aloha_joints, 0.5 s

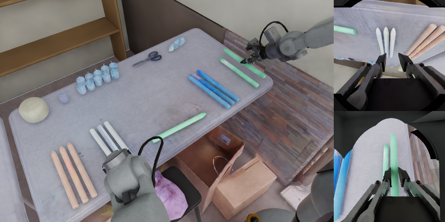R joints 67 69 -142 89 151 -2 7, 687 -295 62, 65 -1 -76, 8 -99 8, 21. L joints -121 -9 158 -105 58 -41 24, 523 473 118, 63 -1 -78, -13 98 -12, 36. Camera 125 513 834, 52 -33 -79, -54 -84 -1
[-2.117, -0.151, 2.756, -1.837, 1.011, -0.709, 0.417, 0.36, 1.175, 1.198, -2.478, 1.548, 2.638, -0.037, 0.123, 0.21]

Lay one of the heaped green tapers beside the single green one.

[-2.117, -0.151, 2.756, -1.837, 1.011, -0.709, 0.417, 0.37, 1.065, 1.152, -2.426, 1.513, 2.574, 0.007, 0.159, 0.00]
